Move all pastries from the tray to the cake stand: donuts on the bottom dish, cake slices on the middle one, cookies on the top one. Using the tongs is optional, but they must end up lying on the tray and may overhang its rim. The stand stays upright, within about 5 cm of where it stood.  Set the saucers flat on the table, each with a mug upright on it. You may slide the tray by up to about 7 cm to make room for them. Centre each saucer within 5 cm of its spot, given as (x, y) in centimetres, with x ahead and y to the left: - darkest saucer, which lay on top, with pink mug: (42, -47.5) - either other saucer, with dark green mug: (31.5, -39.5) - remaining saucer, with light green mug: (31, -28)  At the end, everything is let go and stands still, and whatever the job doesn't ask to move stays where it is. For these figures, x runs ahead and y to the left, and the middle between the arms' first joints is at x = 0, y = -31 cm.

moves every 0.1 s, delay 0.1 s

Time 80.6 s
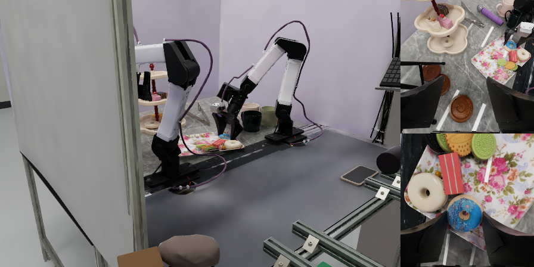C522 R527644594456570444425506566065 L442588567537532587592502460085

R498498501500500501488
R498498501500500501494
R498498501500500501494
R501489500500500499494
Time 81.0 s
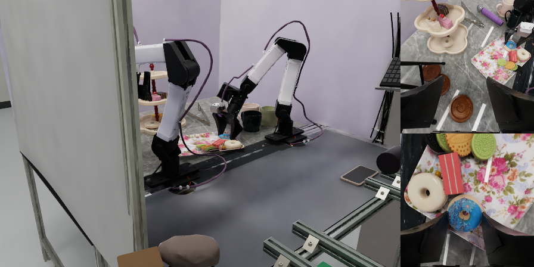C522 R526644594456570444425506566064 L442588567537532587592502460085

R504480499500500498504
R503468499
R503461500500500499500
R505466500500500499500
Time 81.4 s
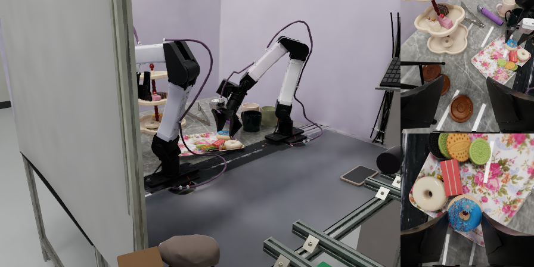C522 R525638594455570444425504566064 L442588567537532587592502460085

R507475499
R511488499499500496500
R511495498499500496500
R509498499499500497500
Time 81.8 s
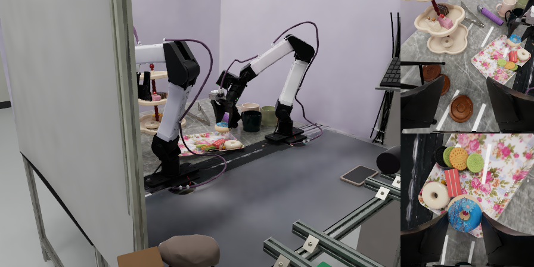C522 R524630594454569445425503566064 L442588567537532587592502460085

R507498498
R506498499
R506498498
R505497499
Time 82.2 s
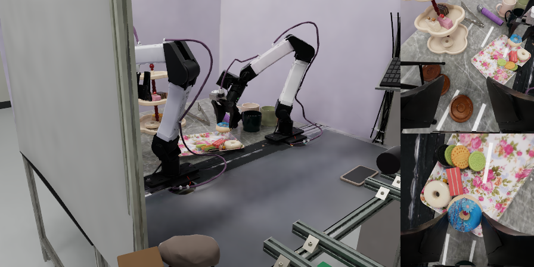C522 R525631594455570444425504566064 L442588567537532587592502460085

R503498499
R502499499
hold
hold
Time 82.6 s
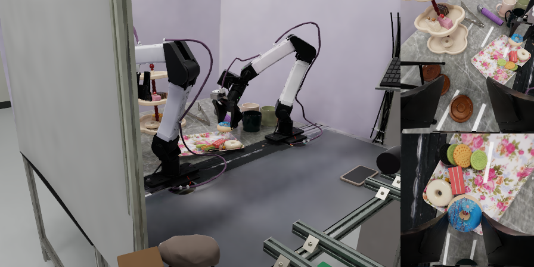C522 R526630594456570444425505566064 L442588567537532587592502460085

hold
hold
R494497514499499503500
R489495529498499506500
R482492552497502509500
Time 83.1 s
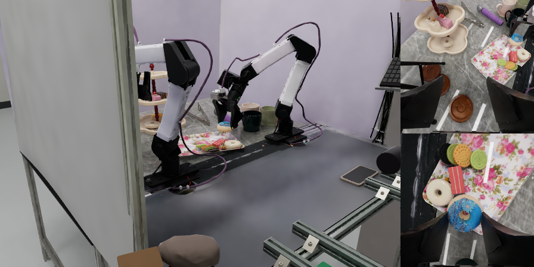C522 R526630594456570444425505566064 L442588567537532587592502460085

R479493564495502510500
R479493570493503510500
R479492571492502510500
R479491569491503510500
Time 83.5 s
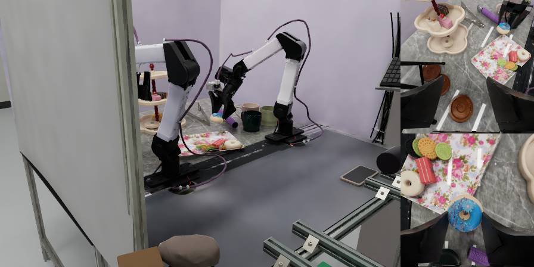C522 R519627616444564448432501573064 L442588567537532587592502460085

R478491567490503510500
R474491567489505513500
R469492567488506516500
R461495567487509519500
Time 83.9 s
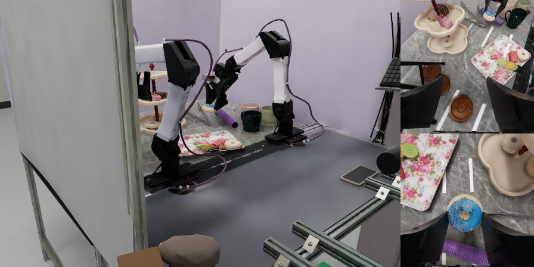C522 R510624645431553450440498580064 L442588567537532587592502460085

R454495568487512523500
R453497556487512522500
R456496544488512521500
R460496527489508517500
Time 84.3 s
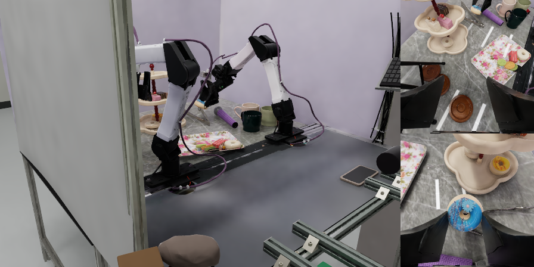C522 R499625665417535456452498588063 L442588567537532587592502460085

R463497516491506515500
R464505499491503509500
R464514487492501504500
R460516477494499501500
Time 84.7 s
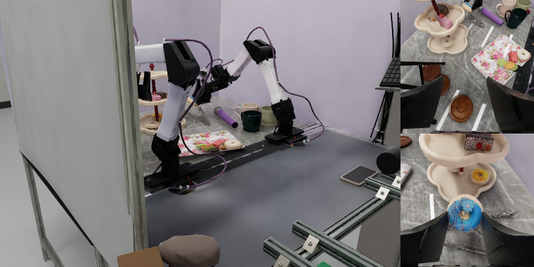C522 R488624673410521461460497591063 L442588567537532587592502460085

R460517475496500499500
R459515481498502499500
R458512487499504500500
R460511492500505500500
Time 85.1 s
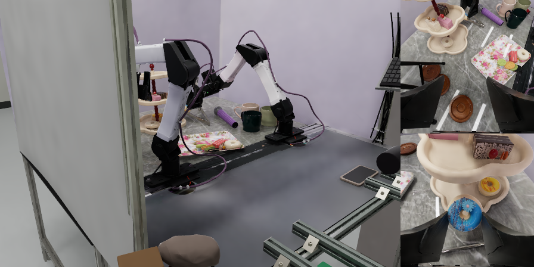C522 R477628664412519456456502590063 L442588567537532587592502460085

R464512494501505501500
R473514497501505500500
R480517500501505500500
R485518502501504500500
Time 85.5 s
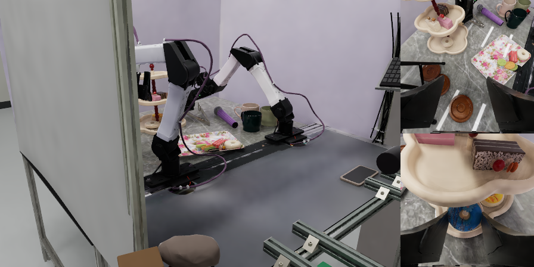C522 R469630660412519456456502590063 L442588567537532587592502460085

R487518502501504500500
R487517501501503501500
R488515500501503501500
R489511500501503501500
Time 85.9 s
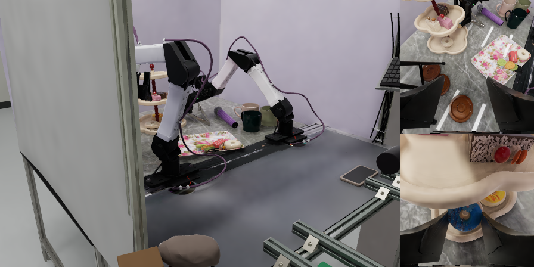C522 R467635660412520457457503590063 L442588567537532587592502460085

R491507501501503501500
R492504502501503501500
R493504502502503501500
R494505502501503501518
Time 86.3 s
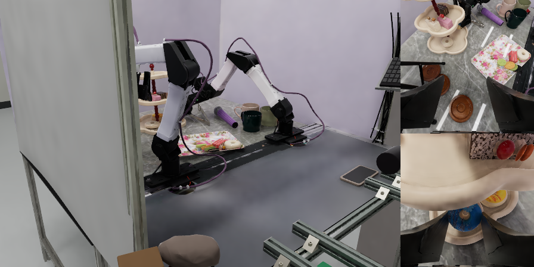C522 R466636660412519457457503590063 L442588567537532587592502460085

R494505501501503500518
R495505500501502500515
R497505500
R498503500
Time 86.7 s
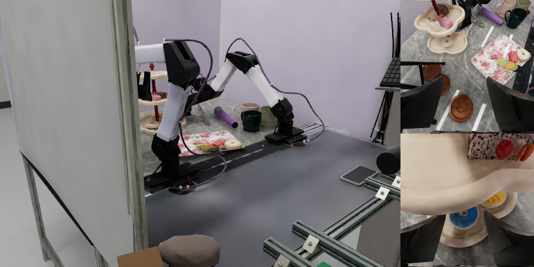C522 R464637660411519459459502591080 L442588567537532587592502460085

hold
hold
hold
hold
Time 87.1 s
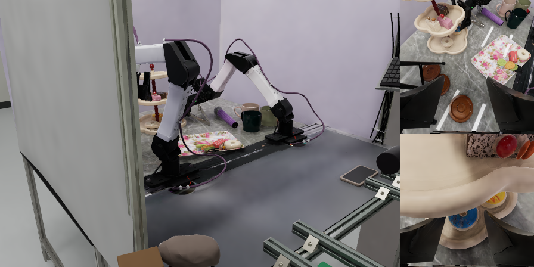C522 R464637660411520460459502591080 L442588567537532587592502460085

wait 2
R505492502
R508484503
R516478507
R523471508
R537469515
R549470518
R558478517501500500500
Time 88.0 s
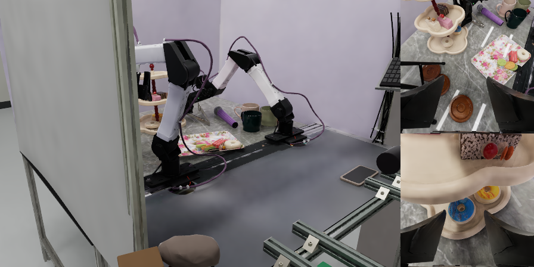C522 R469633664410520461461502592080 L442588567537532587592502460085

R561486515501501499500
R550490488498516495500
R538489462496530492500
R530492435495539489500
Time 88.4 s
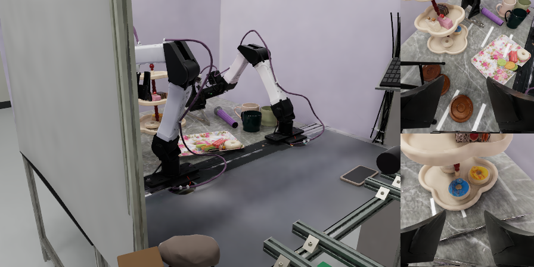C522 R486632669407524471471505596080 L442588567537532587592502460085

R519487428497544489500
R517486433499547490494
R522492441497551490494
R529501446496552488494
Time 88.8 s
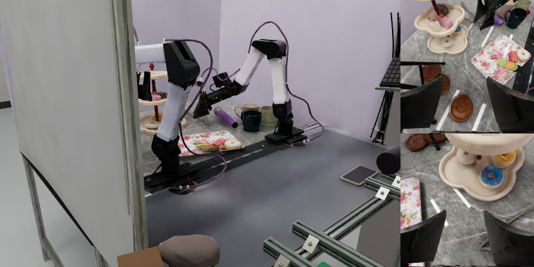C522 R491630639407537497501510599077 L442588567537532587592502460085

R536509447495553485500
R544516446495552482500
R549519444496552480500
R545512448498548482500
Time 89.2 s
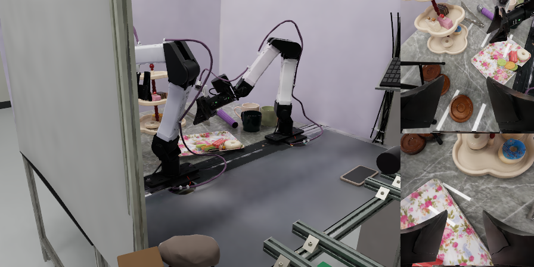C522 R496630611417550525535513593074 L442588567537532587592502460085

R539504452501545484500
R537507463503541485494
R538509470505538484494
R534506478507532486495
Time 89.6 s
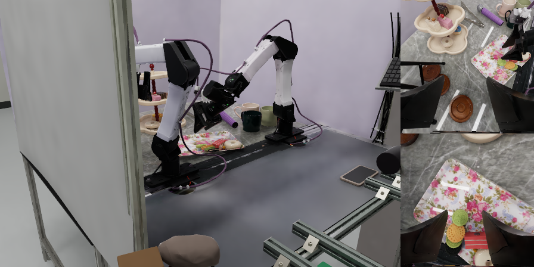C522 R498629588432561542561514578073 L442588567537532587592502460085

R528500482508527489500
R522498491508520492500
R517497497508514494500
R516497509509509495500
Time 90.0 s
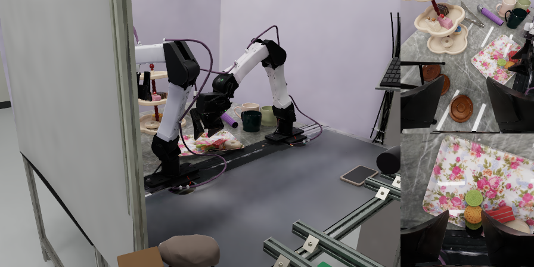C522 R500631571451568554579510560068 L442588567537532587592502460085

R515496515509505496500
R514497517509503496500
R512496516509502497500
R510496515509501497500
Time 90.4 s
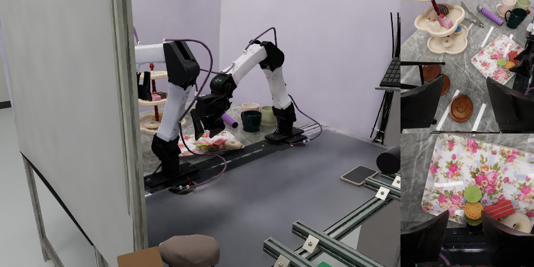C522 R502631571455569557583508556068 L442588567537532587592502460085

R509496514509500497500
R508497513508500498500
R506497510506500498500
R504499506504500499500
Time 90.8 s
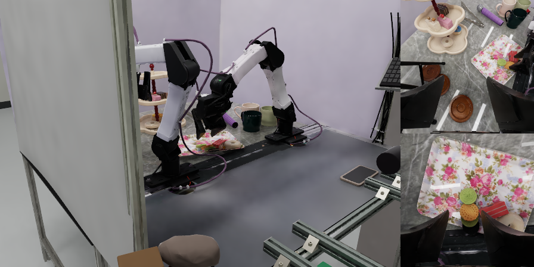C522 R503630573456567560583505555068 L442588567537532587592502460085

R503500504
R502501502
R501501500
hold
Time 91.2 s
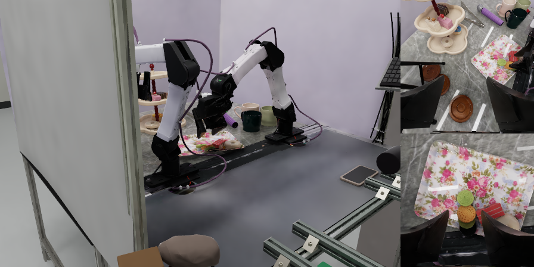C522 R504630574457565562583502555068 L442588567537532587592502460085

R501502500
R501502500
hold
hold
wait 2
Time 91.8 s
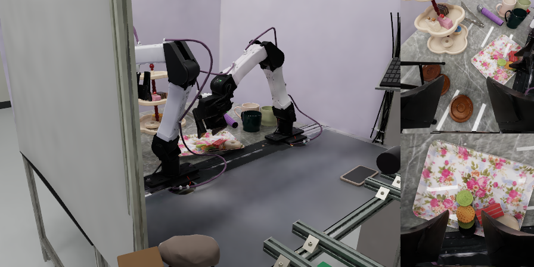C522 R504630575457565563583502555068 L442588567537532587592502460085

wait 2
R493510502498500501500
R487521505497500502500
R486527509
R486529512499500500500
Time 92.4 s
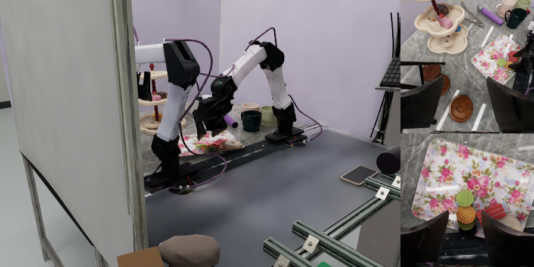C522 R504633575456565562583503556068 L442588567537532587592502460085

R487525511500499499504
R489522508
R491518506
R491516506
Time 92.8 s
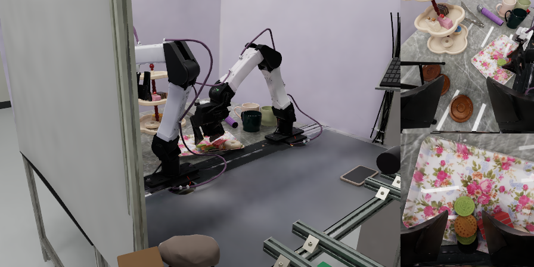C522 R502639578456565562583504555071 L442588567537532587592502460085

R492515506
R492515506
R494512505
R496509504
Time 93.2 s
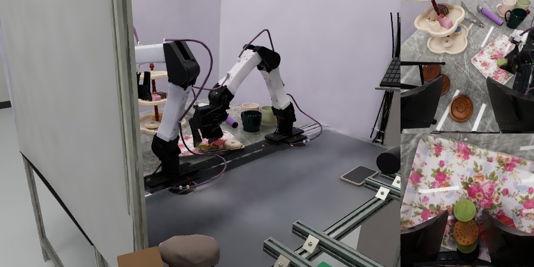C522 R500642579456565562583504556072 L442588567537532587592502460085

R497506503
R498505503
R498505503500500498494
R498505503500500498494
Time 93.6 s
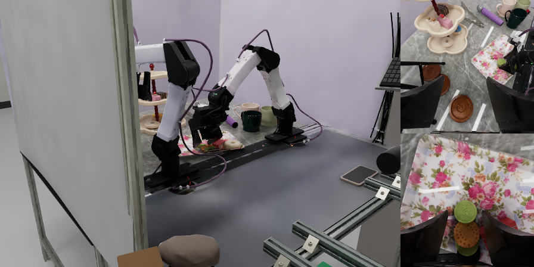C522 R500643580455565562583504556071 L442588567537532587592502460085

R499505503500500498488
R499503501500500499488
R499501499499500499488
R500500498499500500488
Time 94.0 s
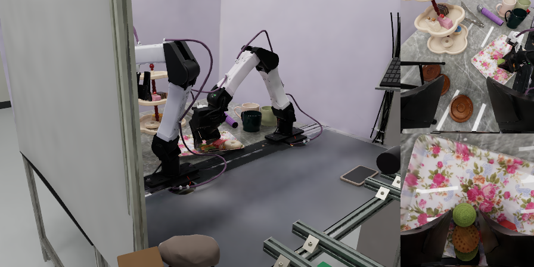C522 R499644581456565562583502556057 L442588567537532587592502460085

R500500498499500500488
R499500498499500500488
R500500498499500500488
R500500498499500500488
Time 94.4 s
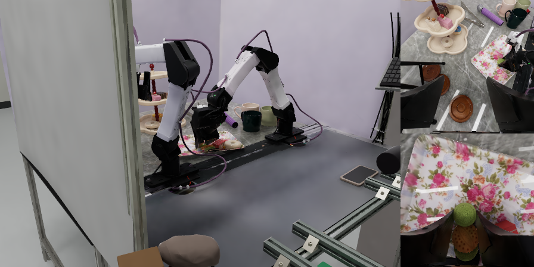C522 R499644581456565562583502556045 L442588567537532587592502460085

R500500498499500500494
R499500498499500500494
R500490499499500499494
R501480499499500499504
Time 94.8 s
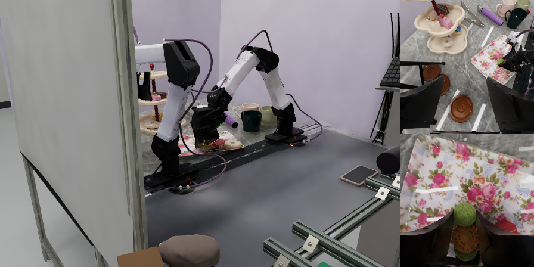C522 R499644581456565562583502556045 L442588567537532587592502460085

R500468499
R499457500
R499455501
R500455502
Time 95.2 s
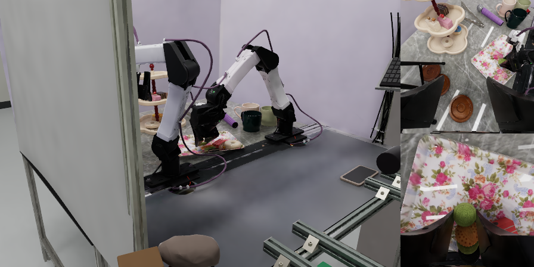C522 R499641580458567561583501556045 L442588567537532587592502460085

R502465503
R503475504
R503481504
R501483503
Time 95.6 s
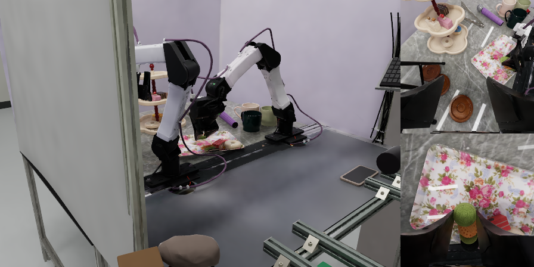C522 R499635579458567561583501556045 L442588567537532587592502460085

R500483502500500503500
R499483502500500504500
R498486501500500504500
R498492501
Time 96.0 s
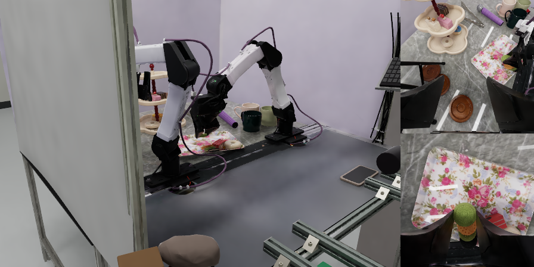C522 R499632580457567561583502556045 L442588567537532587592502460085

R499499501
R499502502
R499502502
R499502502
R499502502
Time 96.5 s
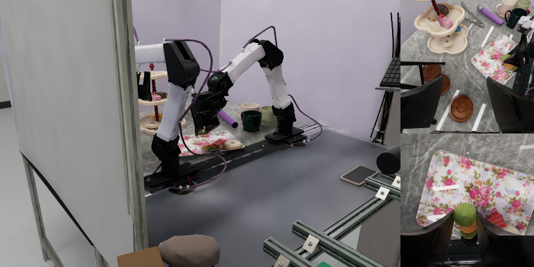C522 R499630580456566560583504556045 L442588567537532587592502460085

R499502501
R500503501
R500503500
R500503500
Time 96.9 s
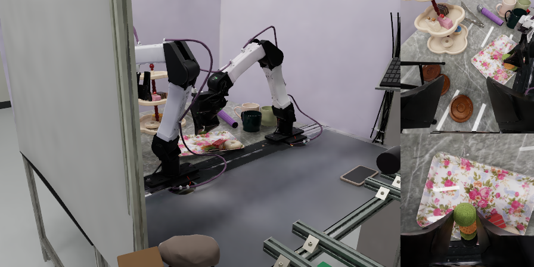C522 R499630580456565561583504556045 L442588567537532587592502460085

R500504500
R500504500
R495491511502494500500
R490479523503488501500
R487460543505482503500
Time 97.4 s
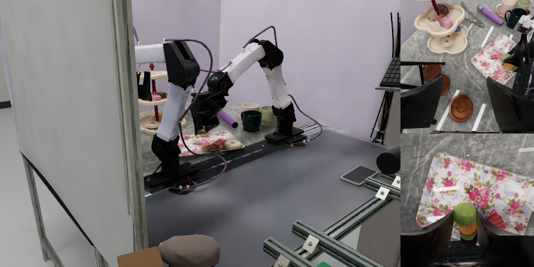C522 R499630581455565561582502558045 L442588567537532587592502460085

R483438558504479507500
R481426560502476510500
R480427556500473509500
R481438549500470507500
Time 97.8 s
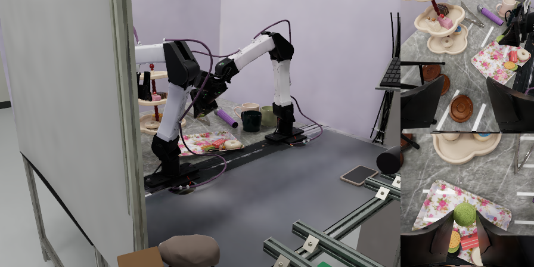C522 R496614601445560558574503567045 L442588567537532587592502460085

R480446545499468506500
R475448544499465508500
R471445543499463511500
R463441543499461514500
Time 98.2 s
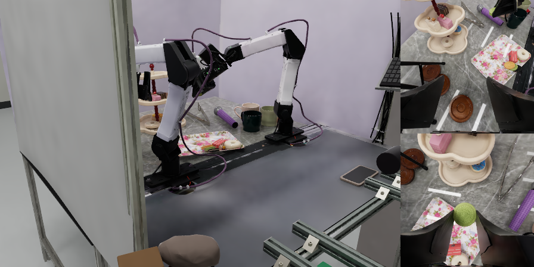C522 R494599623434558548561505579045 L442588567537532587592502460085

R455432542500460519500
R448429543501459522500
R445438544503458521500
R446448547504460519500
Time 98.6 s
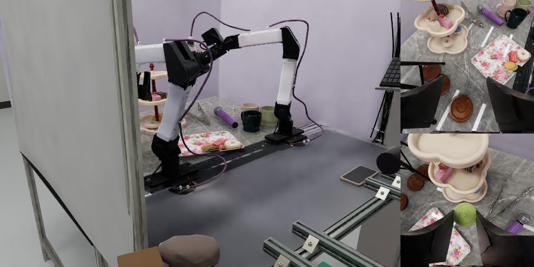C522 R487586642421552533545511589045 L442588567537532587592502460085

R449450549504462519500
R449456540505467517500
R451463531505472514500
R452479508504478510500
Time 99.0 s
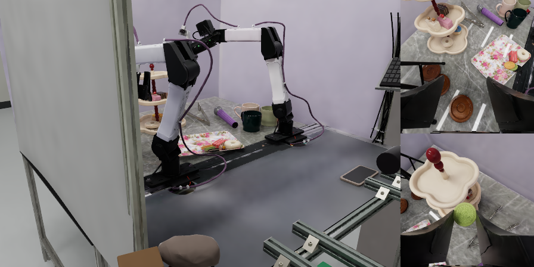C522 R471574668409539514521512597045 L442588567537532587592502460085

R453491491502482507500
R455500483500486505500
R453500480500488505500
R457499481500489505500
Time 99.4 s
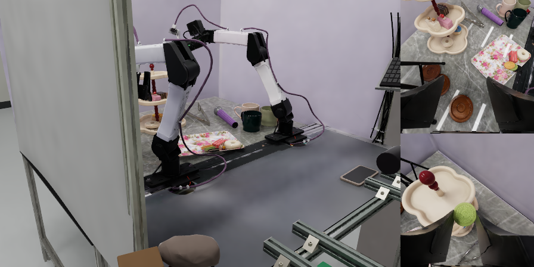C522 R458575673407536507511511599045 L442588567537532587592502460085

R463501485499491505500
R474502488499493504500
R482502490499494504500
R486501489499494504500
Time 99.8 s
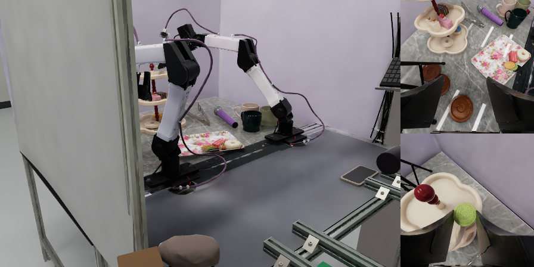C522 R448578671407535503507510599045 L442588567537532587592502460085

R487499489500494505500
R486499489500494506500
R485499489500494506500
R487498490500495506500
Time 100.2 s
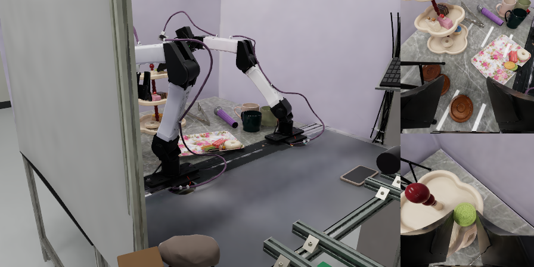C522 R447582671407537503507511599045 L442588567537532587592502460085

R488498490500495506500
R490497490499495505500
R491496490499494505500
R492495490499494505514
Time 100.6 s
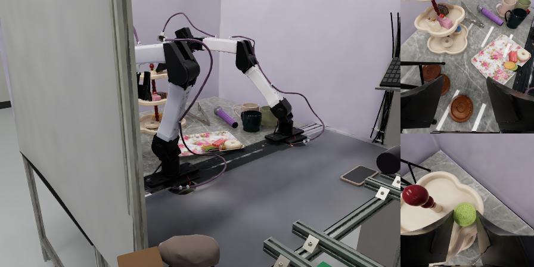C522 R446582671407536503507510599045 L442588567537532587592502460085

R492495490499494505512
R492496491499495505510
R494498491499495503500
R496499492499496502500
